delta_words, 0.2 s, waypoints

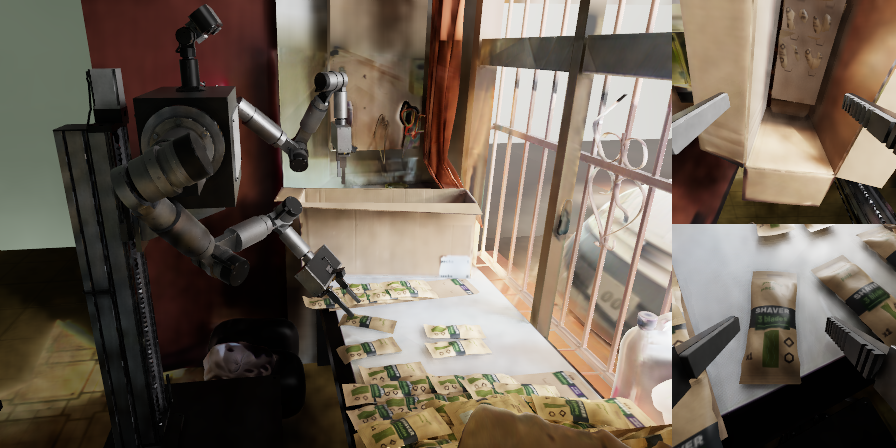R 47 659 1158, 67 71 -20, -28 0 -96, 69. L 17 405 1569, 1 100 -1, 13 -1 -99, 92. Camera 717, 0 34 94, 100 0 0

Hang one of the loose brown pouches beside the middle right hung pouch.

R right 2 up 2 away 12 cw 1 close 1 L near 1 tipaway 0
